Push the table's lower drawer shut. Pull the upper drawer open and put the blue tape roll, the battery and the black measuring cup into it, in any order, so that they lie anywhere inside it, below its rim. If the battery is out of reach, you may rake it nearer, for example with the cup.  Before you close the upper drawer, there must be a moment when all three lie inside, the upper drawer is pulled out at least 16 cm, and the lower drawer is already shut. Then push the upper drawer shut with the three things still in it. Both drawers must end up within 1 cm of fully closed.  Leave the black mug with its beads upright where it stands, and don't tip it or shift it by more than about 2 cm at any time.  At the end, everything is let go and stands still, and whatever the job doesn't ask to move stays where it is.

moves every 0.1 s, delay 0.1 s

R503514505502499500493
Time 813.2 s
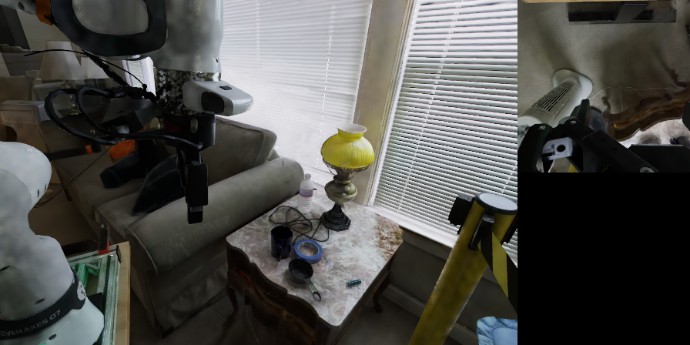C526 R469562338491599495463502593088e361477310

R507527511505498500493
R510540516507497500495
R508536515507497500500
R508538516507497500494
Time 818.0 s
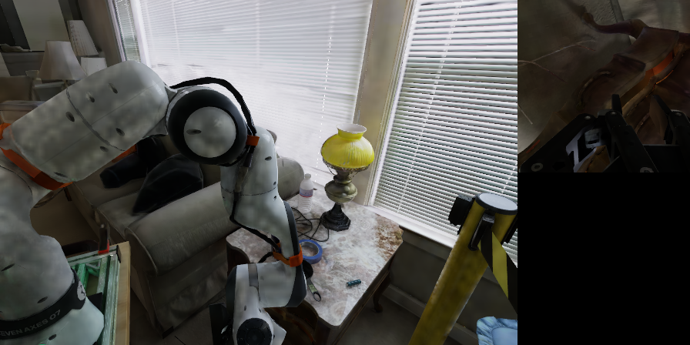C526 R491693381495573568484432572034e475531352

R510552513511516504500
R512552514511515504500
R514551516510515504500
R515548516509514504500
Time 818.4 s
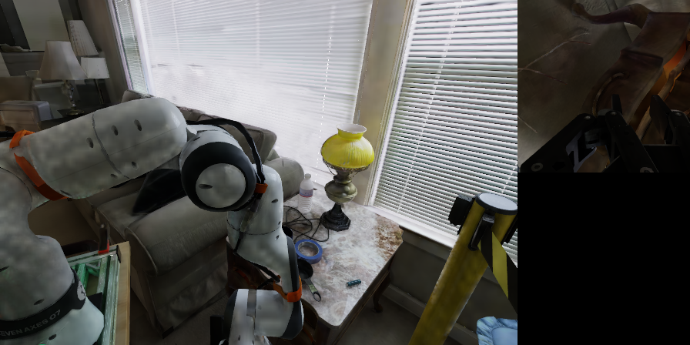C526 R492707384501567574497426567034e478547348

R519545520507512503500
R522543524506509502500
R521533522505506501500
R526525525503504501500
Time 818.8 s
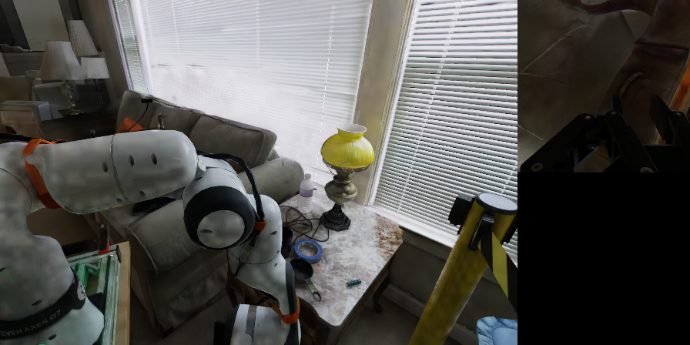C526 R495720390505563578504422563034e478561347

R530519527502503501500
R534512530
R535508532
R529506527
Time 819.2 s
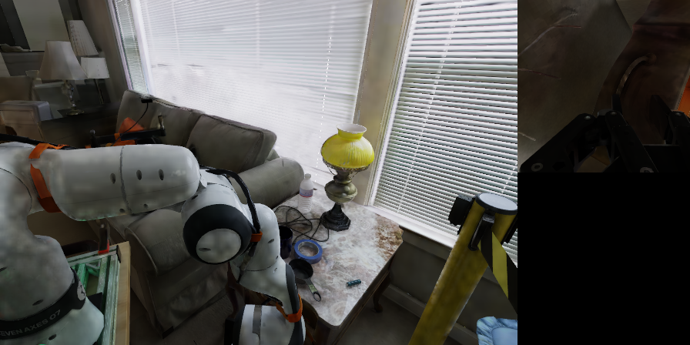C526 R503723397507561579506421561034e476568348

R525504524
R521503520
R517503517
R512503512
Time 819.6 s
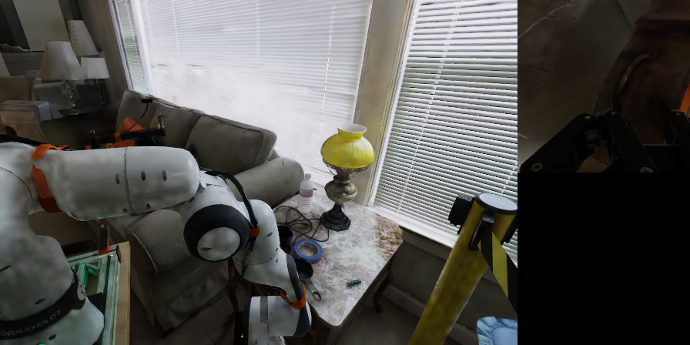C526 R509723403507561579505421561034e474570351

R508503508
R498496497
R489488487
R483484480
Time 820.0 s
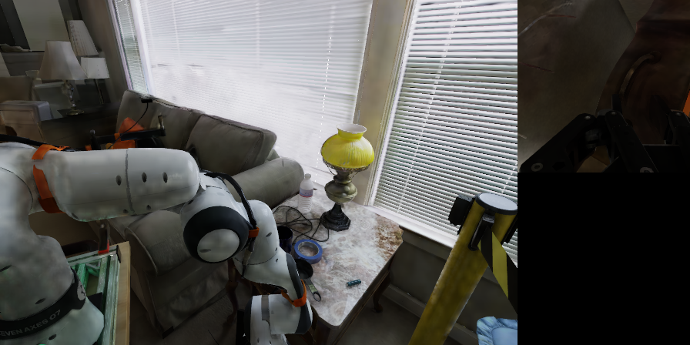C526 R509724403507562579506421561034e474571350

R481471478509501499500
R483458479517501498500
R490451486524501497500
R495450489526500496500
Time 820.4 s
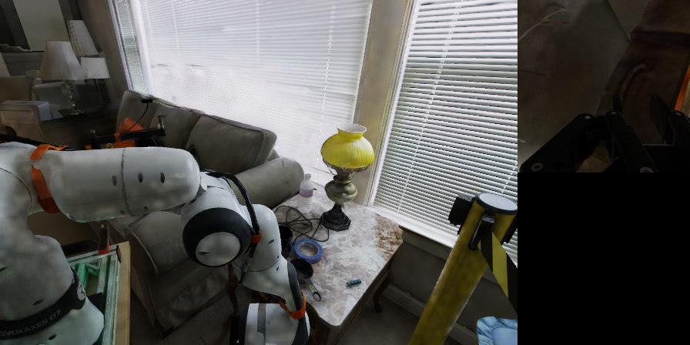C526 R505719398508552585506415552034e477569345

R499452495527500496500
R499455500527499496500
R502460510523499497500
R505466518519499497500
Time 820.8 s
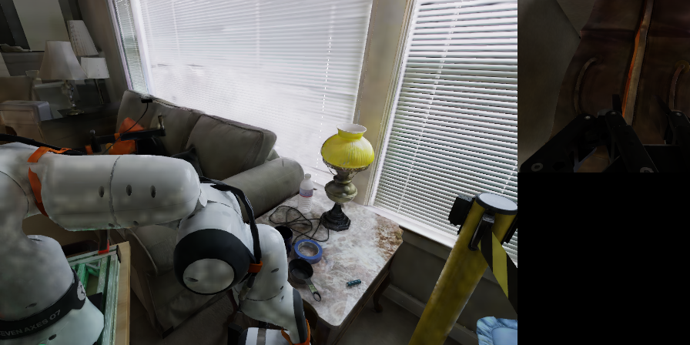C526 R505706397509528596505404528034e478569335

R505477518512499497500
R503486514507499498500
R501492507504499499500
R500494502503499499500
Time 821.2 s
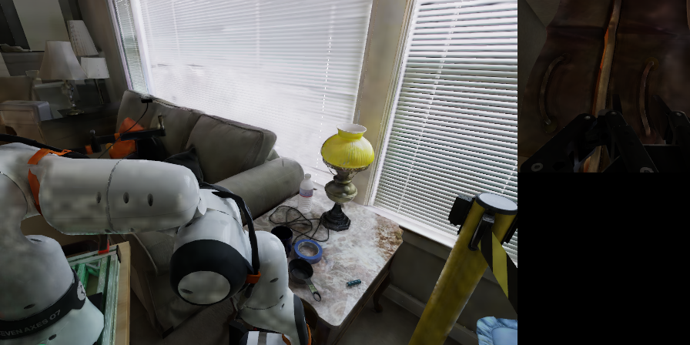C526 R507701401510520597503402520034e478571333

R499495500503499499500
R499495500503499499500
R499496500
R500498499
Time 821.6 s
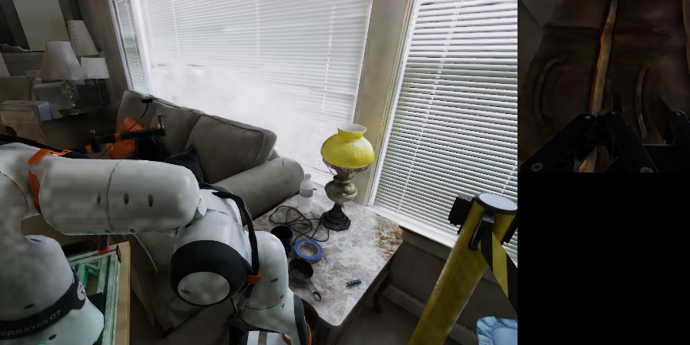C526 R506701401509518598503402518034e478571332

hold
hold
hold
hold
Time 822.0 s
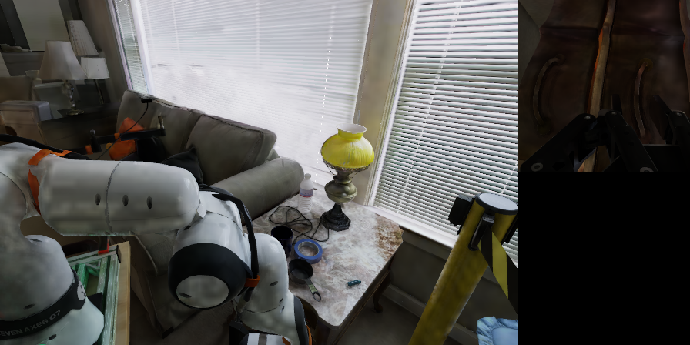C526 R507700401509517598502401517034e478571332

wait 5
R503500506
R506499513
R508499519
R509501522
R508504518
R508507513497500502500
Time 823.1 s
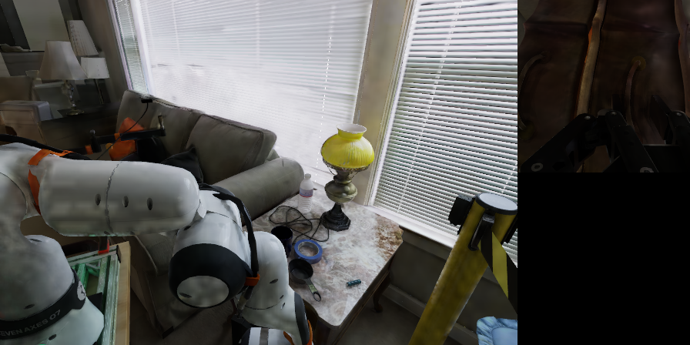C526 R508698407509514599500401514034e478572333

R506508508496500502466
R507507507497501502466
R507507507497501502469
R507506507497501502479
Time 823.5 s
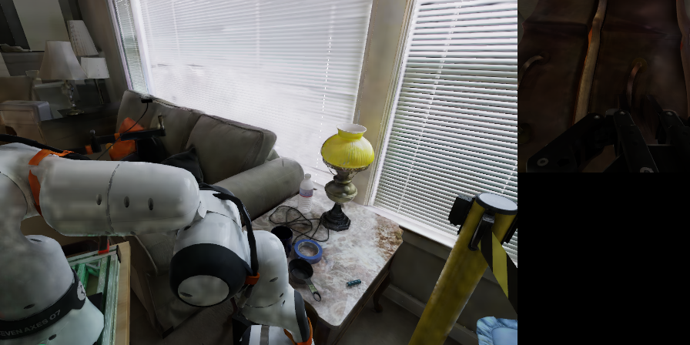C526 R508699407509516598500401516012e478572333

R507503507498501502488
R507500507499501503493
R507500507499501503493
R507500507499501503493
R507500507
R507500507
R507500507
R507500507
R501500501
R494500495
R483500485
R472500474
R465500468
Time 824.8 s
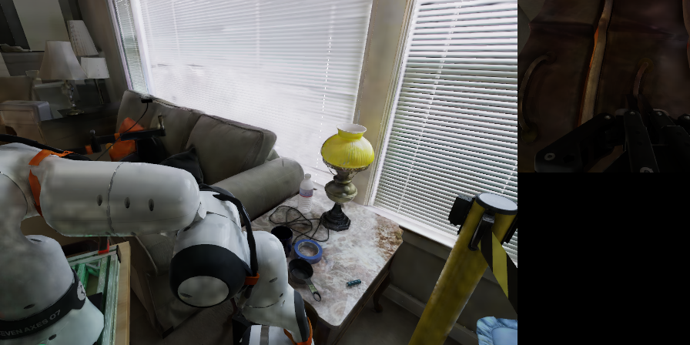C526 R507700406509516598500401516007e478572332

R457500460
R453500456
R454500457497500502493
R454500457497499502493
